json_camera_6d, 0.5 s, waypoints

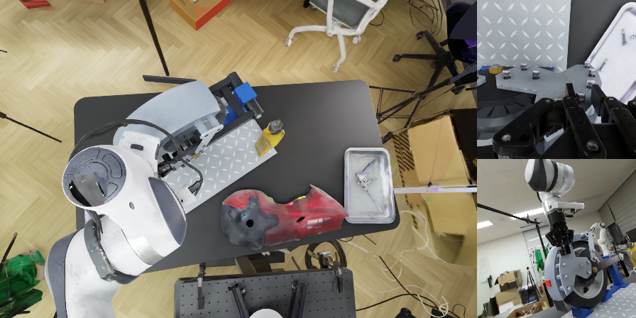R -230 57 590, -18 11 98, -82 53 -21, 26. Camera 904, 13 -17 -98
{"arm": {"position": [-0.230, 0.057, 0.590], "rotation": [0.545, 0.838, 0.008, -0.820, 0.535, -0.206], "gripper": 0.026}}

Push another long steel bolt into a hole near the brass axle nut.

{"arm": {"position": [-0.212, 0.112, 0.598], "rotation": [0.453, 0.891, -0.016, -0.876, 0.441, -0.195], "gripper": 0.026}}
